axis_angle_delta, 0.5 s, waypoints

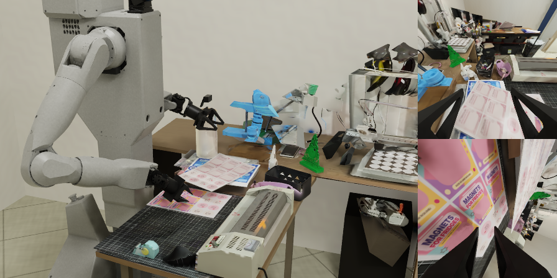R 280 -16 38, 45 61 -64, 39 51 76, 29. L 319 240 265, 93 -3 -37, -3 -100 1, 89. Camera 955 -1659 933, -32 88 -34, 94 34 0

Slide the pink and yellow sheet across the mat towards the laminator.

right position: 0.0 -0.5 -2.0; rotation: 0.02 -0.19 -0.98 1.0; gripper: 3.0
left position: 0.0 0.0 0.0; rotation: 0.63 0.68 0.38 0.1; gripper: 8.9
